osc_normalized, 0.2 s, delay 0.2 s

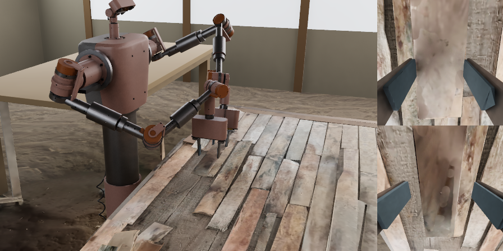R 442 -51 118, 0 1 -100, 100 1 0, 75. L 440 127 96, 0 -26 -97, -100 0 0, 55. Camera 943 -1679 864, -32 88 -34, 94 34 0

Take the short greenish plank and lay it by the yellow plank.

[-0.004, -0.002, -0.043, 0.000, 0.000, 0.000, -0.88, 0.000, 0.000, 0.000, 0.000, 0.000, 0.000, 0.64]
